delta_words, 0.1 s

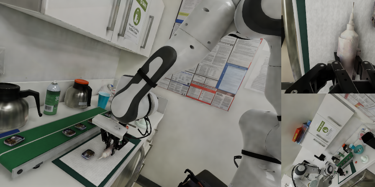R -15 415 531, 0 100 1, -92 0 39, 27. Camera 432, 7 23 97, 96 -29 0

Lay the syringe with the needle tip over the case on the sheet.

R right 3 near 1 tipnear 1 close 27
